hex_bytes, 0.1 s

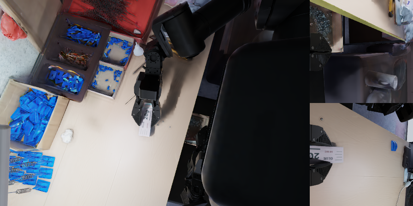R -31 738 76, -8 73 -68, -99 0 13, 36. L 191 826 52, 25 53 81, 95 1 -30, 2. Camera 772, 0 98 19, 100 0 0

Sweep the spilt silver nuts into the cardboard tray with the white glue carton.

803801808800800800C628087F57FB802809807FFF
